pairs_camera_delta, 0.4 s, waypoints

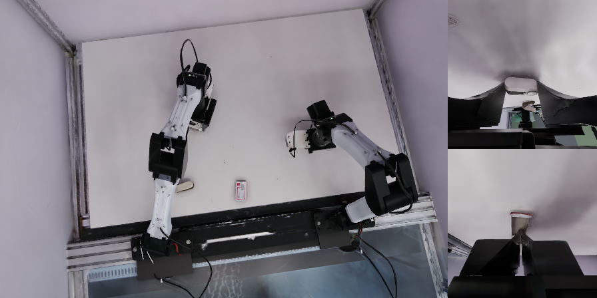R 351 -21 1172, 2 20 98, -15 -97 20, 0. L -105 -92 1192, -2 29 96, 96 28 -6, 65. Camera 1163, 0 -20 -98

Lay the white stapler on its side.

R: position x=-8 y=+1 z=+1 rotation rx=-0.5 ry=+2.1 rz=+14.7 | L: position x=-11 y=-14 z=-46 rotation rx=+17.0 ry=+13.0 rz=+4.6 grip=-6
